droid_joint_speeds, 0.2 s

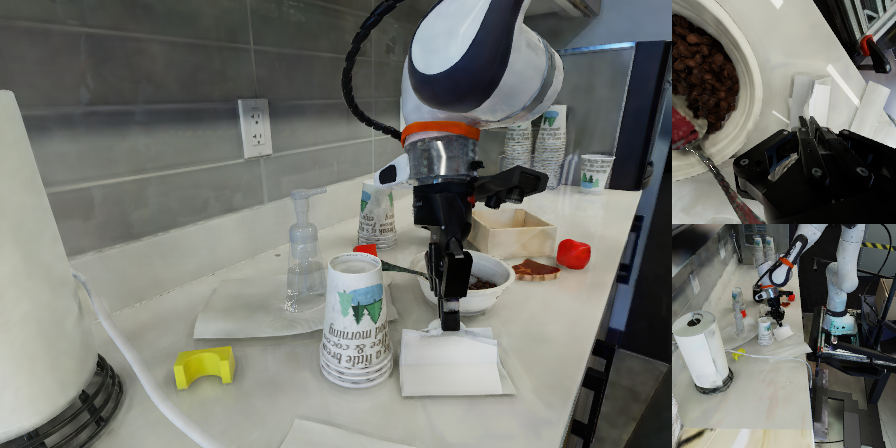R joints 24 -6 -2 -153 27 133 -48, 311 191 50, -28 23 -93, -70 61 36, 9. Camera 88 537 308, 74 -59 -31, -63 -78 -4

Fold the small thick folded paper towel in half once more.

[-0.01, -0.11, 0.00, -0.04, -0.06, -0.01, 0.04, 0.71]
